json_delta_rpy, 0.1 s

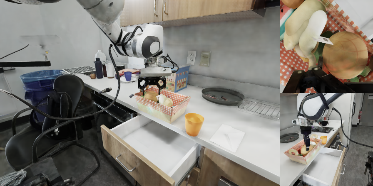R 691 124 303, 8 11 -99, -71 70 2, 80. Camera 163 -341 587, 64 68 -36, 72 -69 -2

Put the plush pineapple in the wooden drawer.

{"arm": {"rotation": {"roll": 0.0, "pitch": 0.0, "yaw": 0.3}, "grip": 0.90}}
